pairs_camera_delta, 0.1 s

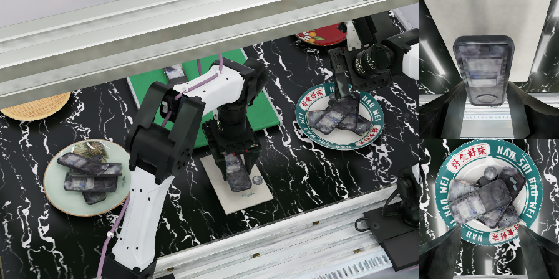R 309 -109 1416, -18 8 98, 94 -26 20, 64. L 54 64 1389, 0 63 77, 96 -23 18, 46. Camera 1198, 0 -61 -80

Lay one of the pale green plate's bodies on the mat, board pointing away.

R: position x=+0 y=+0 z=+0 rotation rx=+0.1 ry=+0.0 rz=+0.0 grip=+1 | L: position x=+5 y=+7 z=+27 rotation rx=+1.1 ry=-2.1 rz=-1.9 grip=-46
